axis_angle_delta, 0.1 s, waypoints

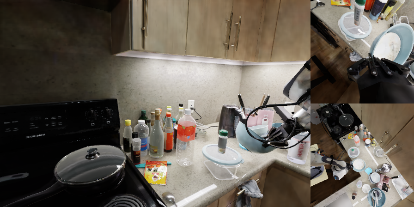R 562 -314 155, 54 30 -79, 71 -66 23, 4. Camera 172 475 490, 89 -42 -20, -42 -91 2

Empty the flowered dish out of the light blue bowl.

position: 0.3 -1.6 1.9; rotation: 0.68 -0.65 -0.34 15.9; gripper: 0.0
